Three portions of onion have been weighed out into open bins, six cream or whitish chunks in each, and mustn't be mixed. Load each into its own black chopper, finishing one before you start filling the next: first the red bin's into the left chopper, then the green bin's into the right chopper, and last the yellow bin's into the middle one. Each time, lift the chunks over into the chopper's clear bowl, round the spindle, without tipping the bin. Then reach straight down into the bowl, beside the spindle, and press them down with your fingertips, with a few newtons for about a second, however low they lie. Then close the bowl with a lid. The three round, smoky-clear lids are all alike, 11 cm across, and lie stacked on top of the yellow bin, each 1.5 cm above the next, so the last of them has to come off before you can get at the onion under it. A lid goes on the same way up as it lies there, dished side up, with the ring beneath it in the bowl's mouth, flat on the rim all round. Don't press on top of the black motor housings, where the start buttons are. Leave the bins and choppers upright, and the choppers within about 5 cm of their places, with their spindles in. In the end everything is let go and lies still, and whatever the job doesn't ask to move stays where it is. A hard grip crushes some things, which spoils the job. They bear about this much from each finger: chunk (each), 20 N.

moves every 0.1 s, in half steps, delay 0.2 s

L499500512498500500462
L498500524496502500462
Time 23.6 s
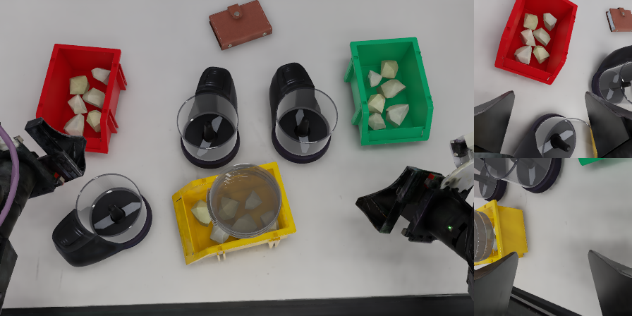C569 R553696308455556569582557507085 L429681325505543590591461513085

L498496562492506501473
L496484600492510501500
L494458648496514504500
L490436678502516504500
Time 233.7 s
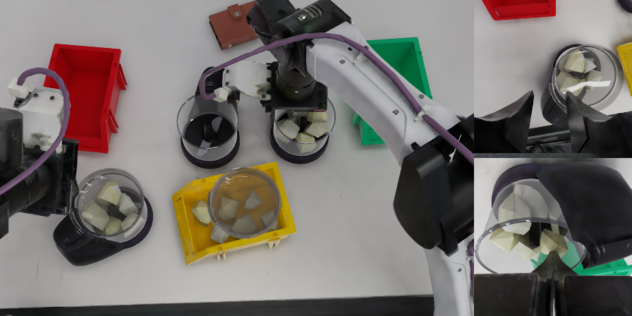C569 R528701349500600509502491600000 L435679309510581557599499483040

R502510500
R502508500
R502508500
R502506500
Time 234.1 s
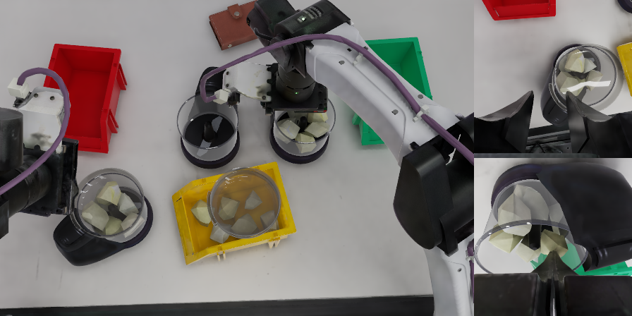C569 R528701349500600509501491600000 L435679309510581557599499483040

R500506500
R500506500
R500506500
R502506500
R502506500
R500506500
R502506500
R500506500
R500510500498500498500
R500516500
R498520500496500498500
R498524500494498498500
R498524500494498498500
R498522500
R498522500
R498522500
R500522500
R500522500
R500522500
R500522500
R498522500
R498522500
R498522500
R498522500
R498522500
R500522500
R500522500
R498522500
R498522500
R498522500
R498522500
R498508500498500500500
R500492500502500502500
R500462500510500507500
R500430500515500511500
R493384490519506517500
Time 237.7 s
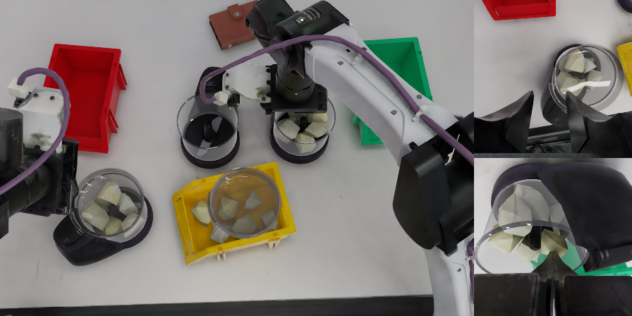C569 R528701349501600509500491600000 L435679309510581557599499483040

R485338479521510523500
R452326437517536541522
R422330399512558557522
R399384365502570562518
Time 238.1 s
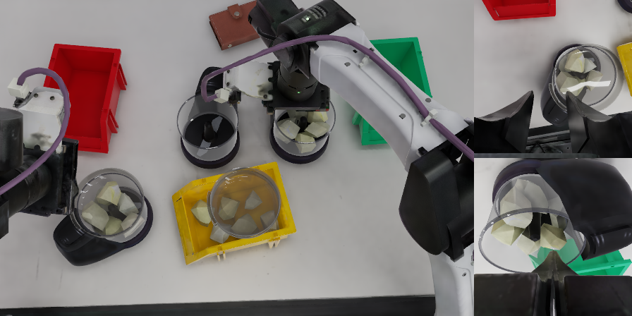C569 R528696349498599513502488599002 L435679309510581557599499483040

R387442350490572559500
R400494377485560547500
R410518408488552537500
R431506445496538530500
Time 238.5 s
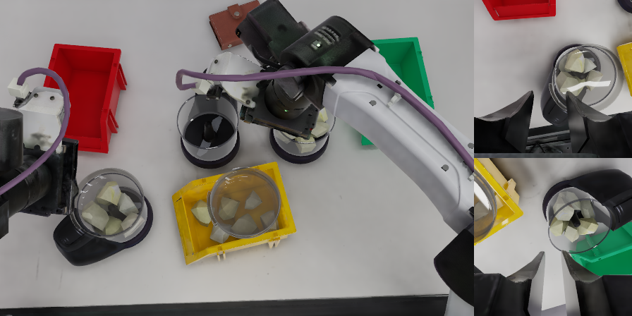C569 R517684330482597516530489595022 L435679309510581557599499483040

R444484466504526526500
R457458487508518525500
R468446498511512523500
R476442498511508521500
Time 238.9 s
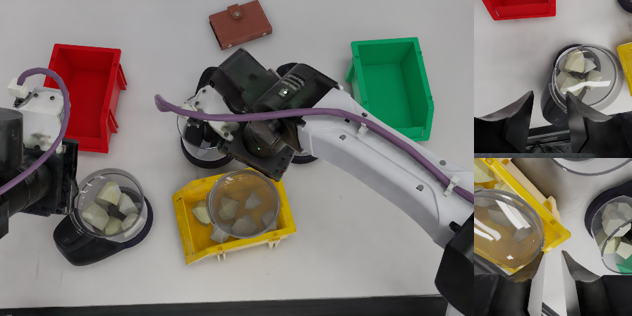C569 R509694320480597512545498589022 L435679309510581557599499483040

R482444497509506519500
R484444495509504517500
R484444493509504517500
R486448495507502514500
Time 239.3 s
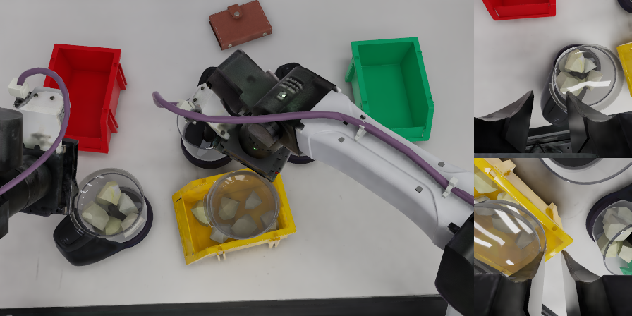C569 R508694321478596514548498588022 L435679309510581557599499483040

R488460495505500512500
R492480499502500506500
R494496504
R496500504
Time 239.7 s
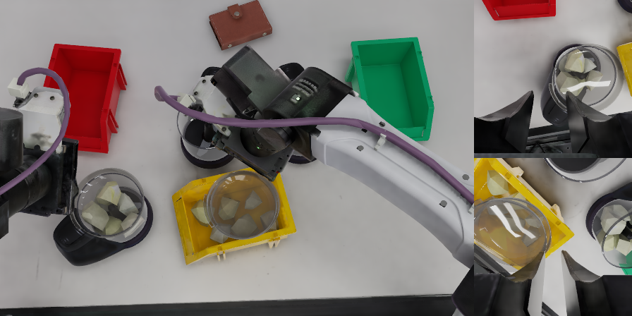C569 R507687320472594518549498587022 L435679309510581557599499483040

R496502504
R500506502
R502508500
R502510500
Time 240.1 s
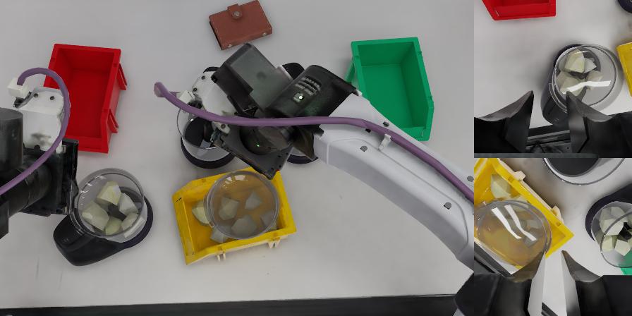C569 R506685320470594519549498587022 L435679309510581557599499483040

R502510500
R502508498
R504506498
hold
hold
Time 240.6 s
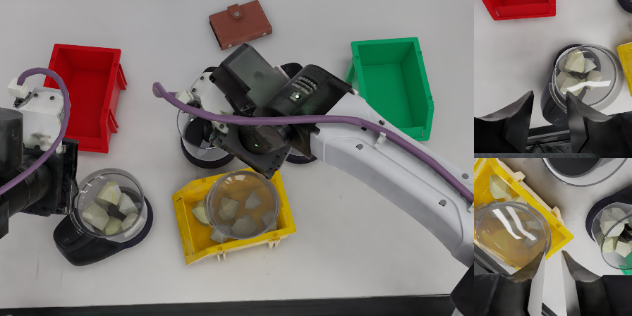C569 R506687320471594518549498587022 L435679309510581557599499483040

hold
R498514500498500498500
R494526502496498494500
R494538502493498491500
R494544502493498491500
R496538500493500491500
R496526500496500496500
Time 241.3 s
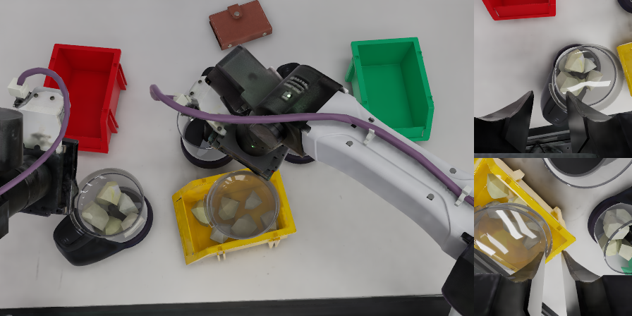C569 R505690320474595515549499587022 L435679309510581557599499483040

R496514500
R496506502
R496504502
R496504502
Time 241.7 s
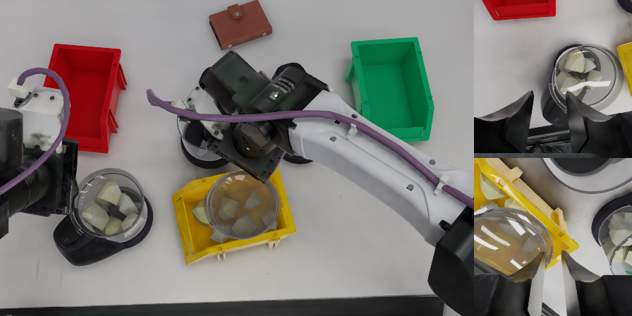C569 R505694320477597512549500587022 L435679309510581557599499483040

R498504502
R498504502
R498504502
R498502502
R498502502
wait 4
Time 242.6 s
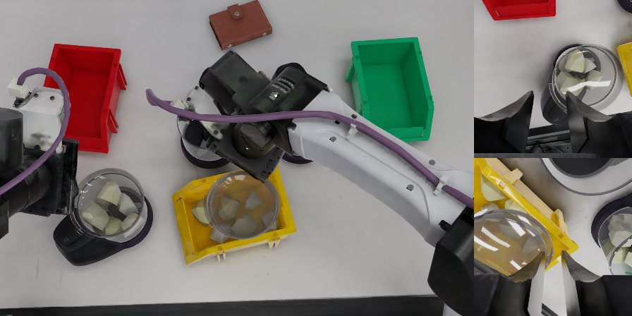C569 R505694320476596513549500587022 L435679309510581557599499483040

R502504498
R504504500498500498494
R504504502498500498494
R506504502498500498487
R504502502498502498489
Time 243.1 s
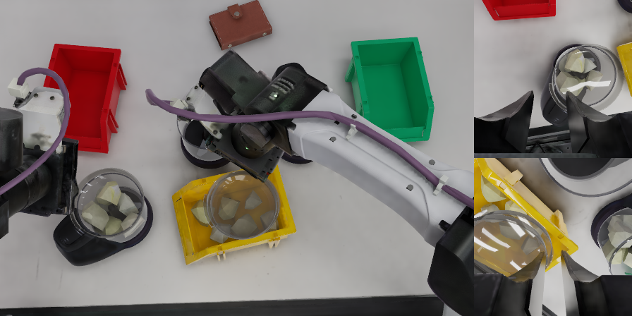C569 R505695320476596513549500587019 L435679309510581557599499483040

R504498502500502500490
R506496502500502498495
R506496504
R506496504
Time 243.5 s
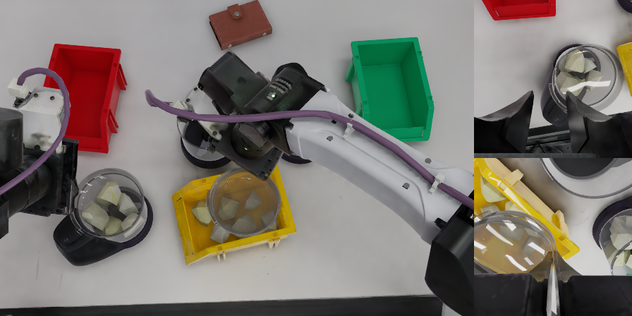C569 R505695320477596512549501587003 L435679309510581557599499483040

R504496504
R502488502502500502498
R500480500504500504498
R500462498506500504498
R500444496508500507498
R513420511509502509498
R524400526513504513498
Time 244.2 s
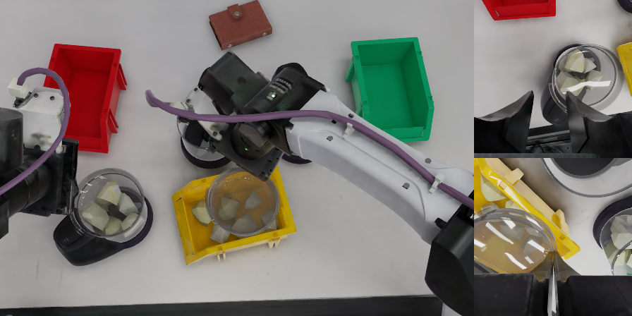C569 R505695320477597512549501587002 L435679309510581557599499483040

R552408560513508511498
R581426587513512509498
R599450607510516507498
R601468607508514505498
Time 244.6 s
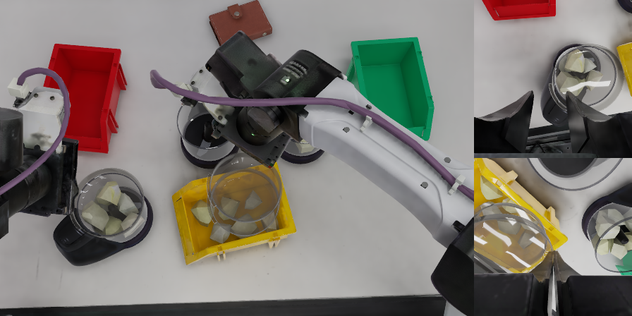C569 R508687325475595516551499586002 L435679309510581557599499483040

R589476604506510502498
R580486601504506502498
R563508582498504500498
R552524564492502499498
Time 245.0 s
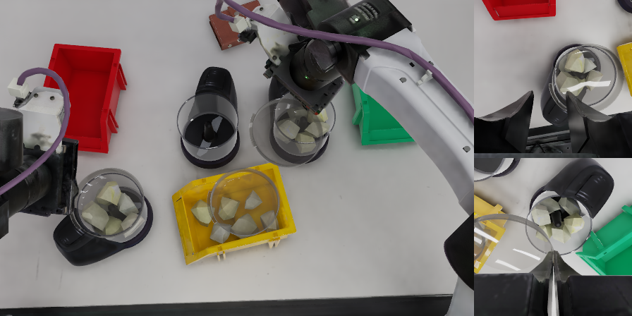C569 R525682344476594525562495579002 L435679309510581557599499483040

R528528530490498499498
R507526510490496501498
R492512493494494504498
R490498493498494506498
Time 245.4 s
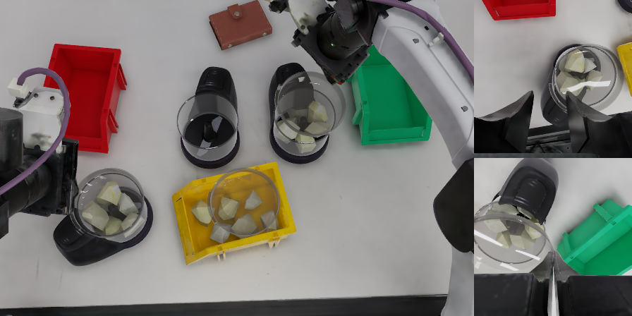C569 R534687356480595524565495575002 L435679309510581557599499483040

R490492493498494506498
R490492493498496504498
R492492493
R492492495
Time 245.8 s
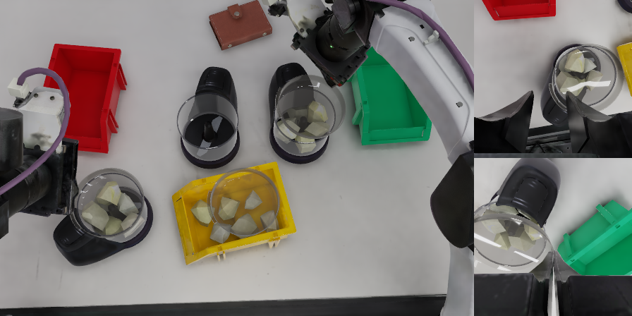C569 R534688356480596522565496576002 L435679309510581557599499483040

R492494495
R492494497
R494496498
R496498498
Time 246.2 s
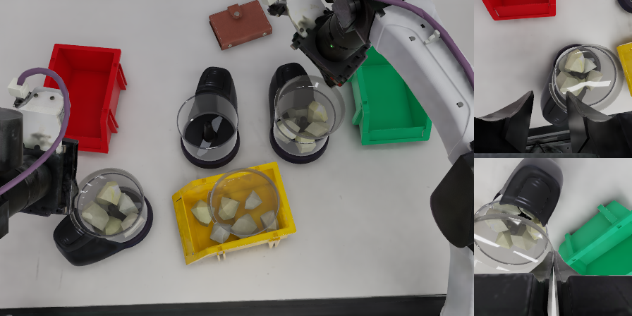C569 R534688355479595521564497577002 L435679309510581557599499483040

hold
hold
hold
hold
hold
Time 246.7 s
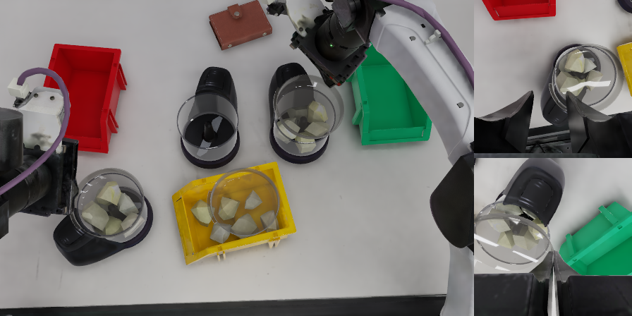C569 R533687355478595521564498577002 L435679309510581557599499483040

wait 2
R492500503502498500498
R484502507502496502498
R484502507
R487500509
R493500510
R497496510
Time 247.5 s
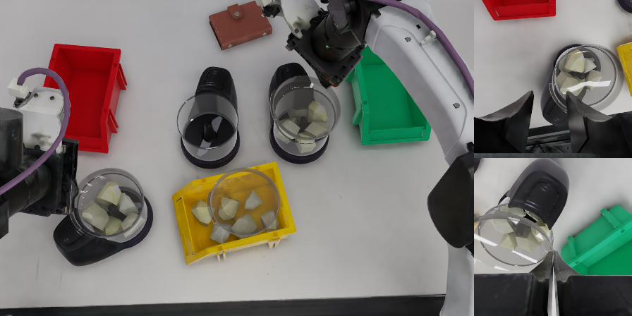C569 R532688355477595520562498578002 L435679309510581557599499483040

R497498508
R497498508
R498498506
R500500506
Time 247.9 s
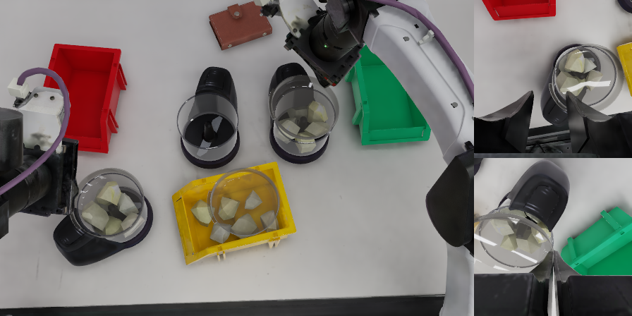C569 R531688355477595521562498578002 L435679309510581557599499483040

hold
hold
hold
R506500506502502500498
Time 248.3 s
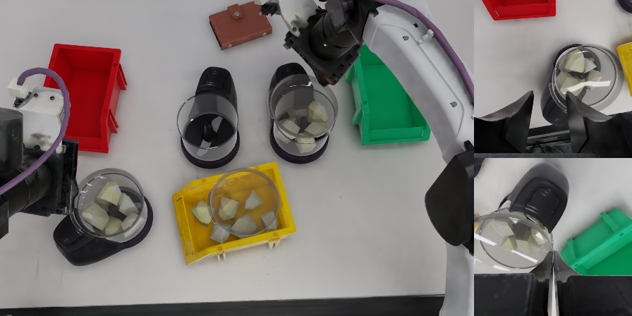C569 R531687356477595521562498579002 L435679309510581557599499483040

R509498509
R507498509
R504498506
R504498506
R504500504
R506504504
R506508504500502498498
R504514506
R504518504496502498498
R504520504
R504520504
R506510504
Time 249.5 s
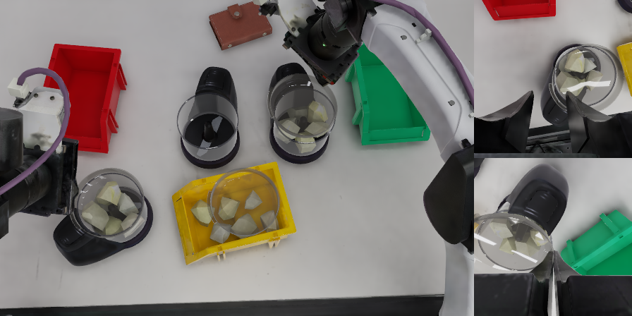C569 R531689356477595520562498579002 L435679309510581557599499483040

R506504502
R506502502500502498516
R506504502500502498516
R506504502500502498514
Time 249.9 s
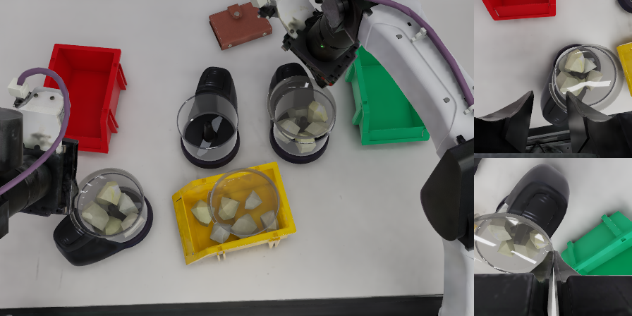C569 R531690357477595519562499579003 L435679309510581557599499483040

R506504502
R506504500
R506504500
R504504500
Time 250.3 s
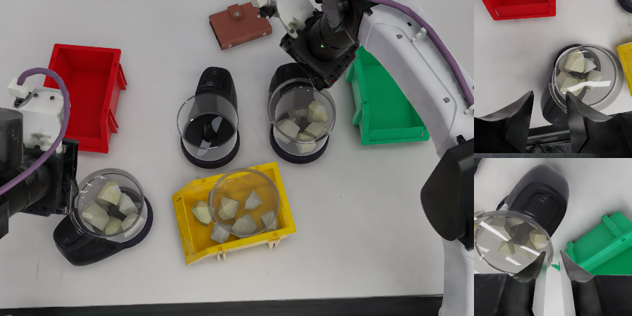C569 R531690357477595520562499579017 L435679309510581557599499483040

R504494500502502500500
R504484498
R504466498508502503500
R504446496512502505500
R502440496514500505500
R502432496516500505500
R502438496514500505500
R502446496512500505500
R502456496510500503500
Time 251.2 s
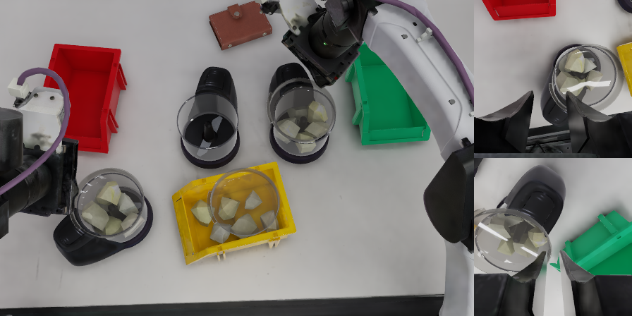C569 R531688357476595522562497578017 L435679309510581557599499483040

R502460496508500503500
R502460496510500503500
R502460496510500503500
R502462496508500503500
R500474496506500502500
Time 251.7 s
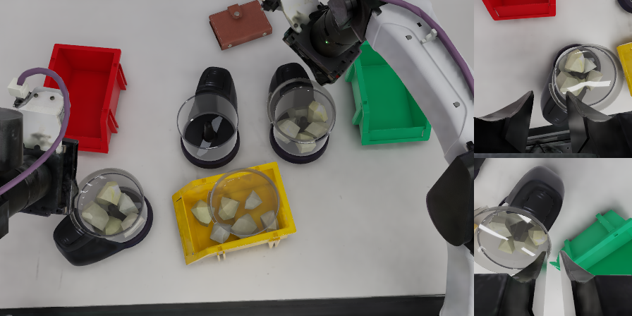C569 R531686357476594523562496578017 L435679309510581557599499483040

R500492498
R500506498
R500512498
R500510498
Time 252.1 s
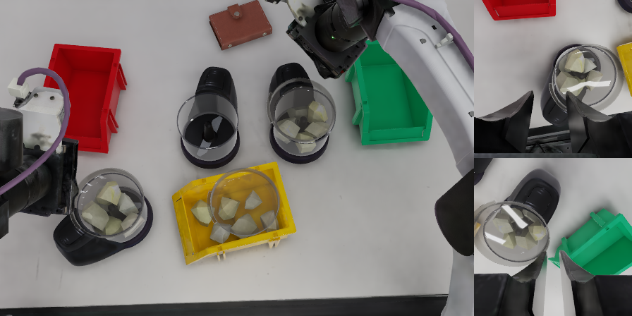C569 R531680357474593528562494578017 L435679309510581557599499483040

R500510498
R500510498
R500510500
R500510498
R500510498
R500510498
R498524498492500495500
R496536496486502495500
R496550498482502493500
R496552500482502493500
R498540500486502495500
R498528500490504495500
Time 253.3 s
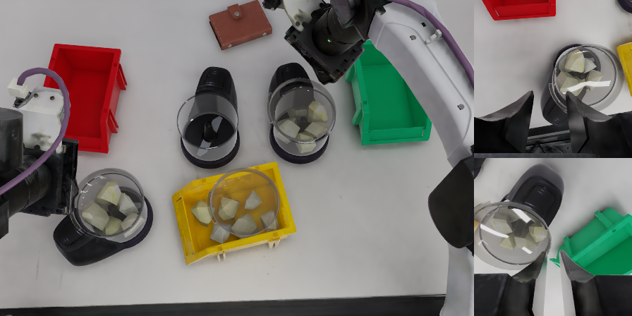C569 R531686357477595522562497578017 L435679309510581557599499483040

R498516502494504498500
R496512504
R496508504
R496506502
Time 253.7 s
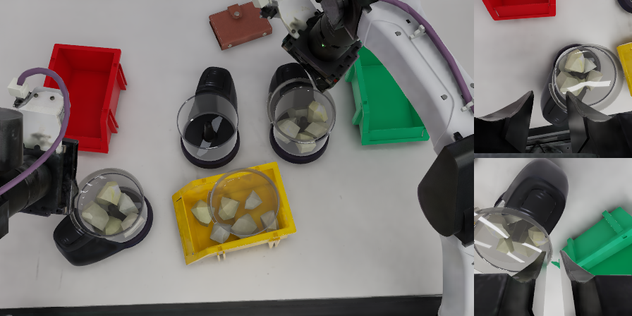C569 R532691356480596517563500578017 L435679309510581557599499483040

R496504502
R496504502
R496504502498502500492
R496506502498502500492
R496504502498502500489
R498502502500500500492
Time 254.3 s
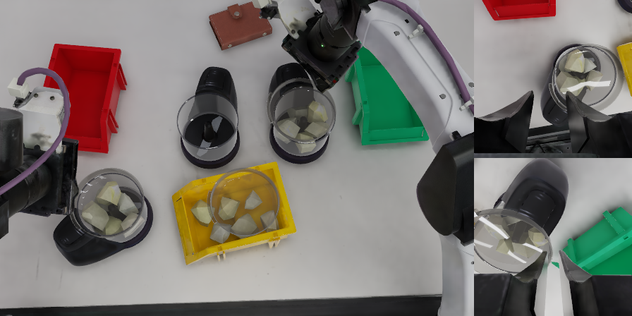C569 R532692356480597517563500578012 L435679309510581557599499483040

R498496502500500500494
R498494502
R498496502
hold
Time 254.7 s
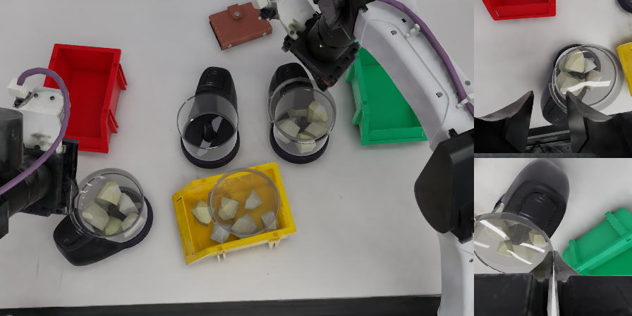C569 R531692356480597515564501577003 L435679309510581557599499483040

R498488500504500502498
R500478500
R502474496504500498498
R507468492502500494498
R511472489499500492498
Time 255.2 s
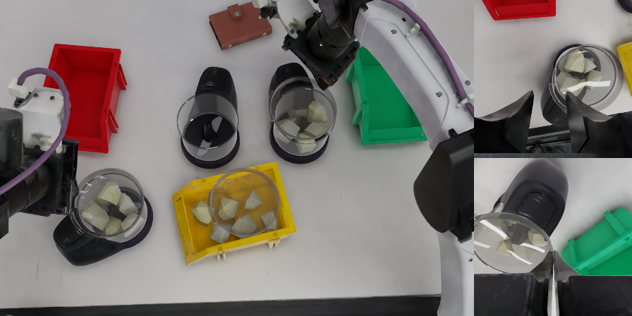C569 R532692357480597516564500577003 L435679309510581557599499483040

R511478487495500490498
R509490487493500491498
R507504484492500493498
R507510482492498495498
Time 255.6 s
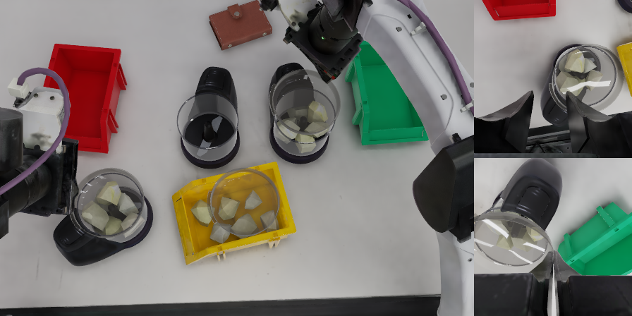C569 R532687357483597518564497577003 L435679309510581557599499483040

R505506486494498496498
R503506486494498498498
R503506488494498498498
R501506492
